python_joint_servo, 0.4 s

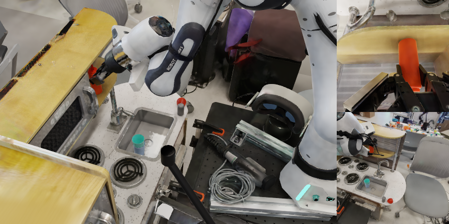R joints -12 31 0 -123 -27 199 16, 710 -69 305, 68 2 -73, -3 100 0, 32. Camera 174 659 1043, 25 -65 -72, -93 -36 0
arm.servo_j([-0.205, 0.549, -0.005, -2.145, -0.471, 3.477, 0.277])
arm.gripper.move(0.032)

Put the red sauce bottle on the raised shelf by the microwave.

arm.servo_j([-0.179, 0.555, -0.015, -2.144, -0.433, 3.485, 0.252])
arm.gripper.move(0.000)
